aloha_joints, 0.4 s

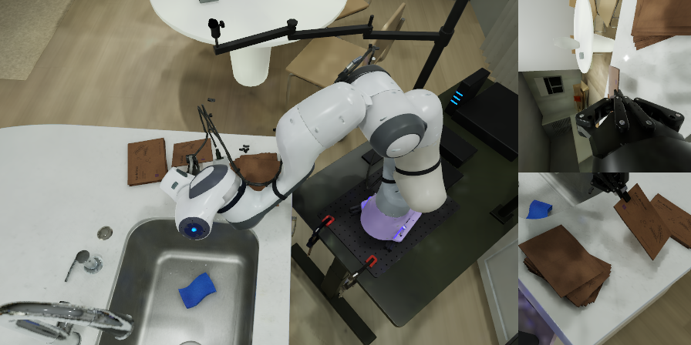R joints -27 17 6 -109 -65 103 33, 464 -420 128, -39 -78 -50, 20 46 -87, 2. Camera 681 196 1039, -33 -44 -84, -81 59 1
[-0.475, 0.299, 0.097, -1.899, -1.134, 1.799, 0.580, 0.02]

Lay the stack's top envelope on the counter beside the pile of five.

[-0.472, 0.396, 0.090, -1.875, -1.159, 1.834, 0.668, 0.00]
